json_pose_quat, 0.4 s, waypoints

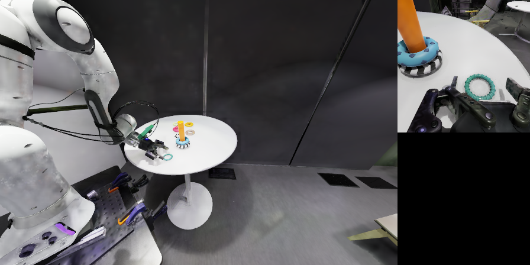R 439 64 32, 58 -67 -47, -75 -66 2, 84. Camera 192 -485 498, 61 63 -49, 72 -70 -1
{"arm": {"position": [0.439, 0.064, 0.032], "rotation": [0.217, 0.784, -0.350, 0.464], "gripper": 0.084}}

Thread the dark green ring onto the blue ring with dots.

{"arm": {"position": [0.443, 0.058, 0.012], "rotation": [0.211, 0.785, -0.364, 0.454]}}
